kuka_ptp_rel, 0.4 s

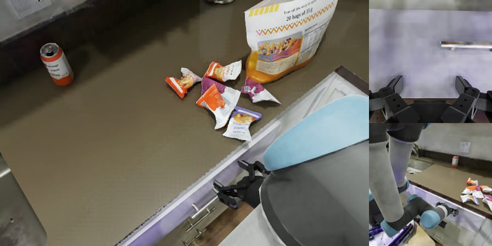R joints -264 -61 150 -170 -31 80, 373 -259 -64, 85 16 -51, -19 98 0, 85. Camera 137 1 746, 46 -24 -85, -48 -88 -1

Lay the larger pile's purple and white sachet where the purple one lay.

PTP_REL {A1 1.86, A2 3.73, A3 -0.82, A4 -6.06, A5 0.20, A6 3.66}
GRIP(84.6)
